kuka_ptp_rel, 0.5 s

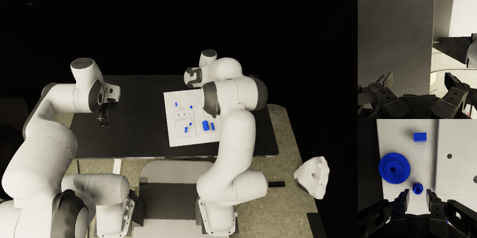R joints 3 32 0 -110 0 141 42, 628 -226 59, 0 0 -100, -100 -10 0, 30. L joints -1 -40 1 -154 1 112 44, 324 250 297, -4 1 -100, -100 0 4, 85. Camera -182 -46 1140, 50 -2 -86, -3 -100 1

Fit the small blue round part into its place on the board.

R: PTP_REL {A1 0.05, A2 2.07, A3 -0.06, A4 0.28, A5 0.07, A6 1.77, A7 -0.04}
